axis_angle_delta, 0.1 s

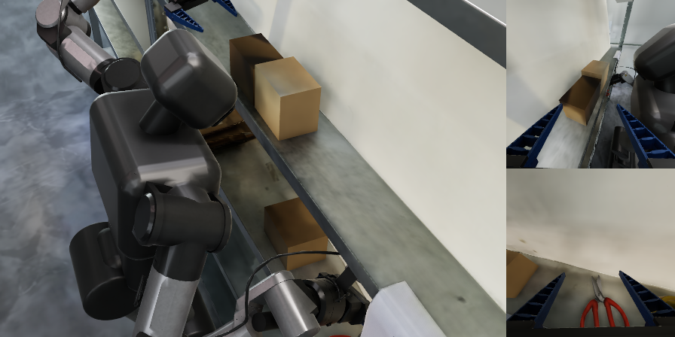R 341 -316 129, 79 20 -58, 25 -97 1, 101. L 221 236 544, 37 -88 -29, -92 -38 0, 100. Camera -175 -914 1163, 29 69 -66, 92 -39 0

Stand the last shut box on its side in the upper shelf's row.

left position: -2.4 1.3 0.4; rotation: -0.13 -0.09 0.99 7.1; gripper: 10.1
